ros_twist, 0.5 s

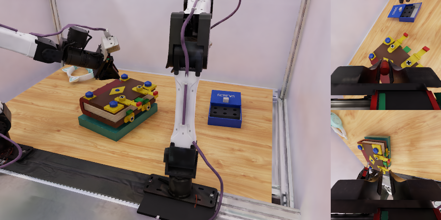R 348 -176 228, 20 43 -88, -34 -81 -47, 20. L 297 15 202, 68 -63 -38, -73 -54 -41, 21. Camera -556 -440 623, 81 26 -52, 30 -95 0

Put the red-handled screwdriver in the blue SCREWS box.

right_twist: {linear: {x: 0.043, y: 0.104, z: 0.018}, angular: {x: 0.35, y: 0.28, z: -0.15}}
right_gripper: {position: 0.021}
left_twist: {linear: {x: 0.050, y: -0.018, z: -0.001}, angular: {x: -0.06, y: -0.26, z: -0.05}}
left_gripper: {position: 0.000}
